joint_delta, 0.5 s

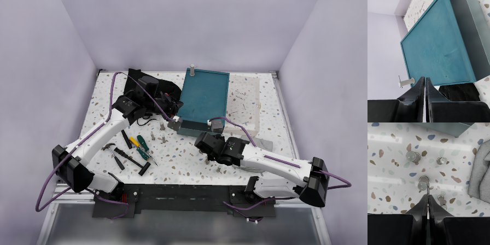R joints 64 66 52 -54 30 50, 159 -124 137, 60 7 -80, 12 -99 0, 2. L joints -35 81 77 -33 34 89, 302 14 285, 22 -84 -49, -50 33 -80, 0. Camera -184 -15 979, 50 2 -87, 2 -100 -1

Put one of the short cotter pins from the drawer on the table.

R598677570477565806498
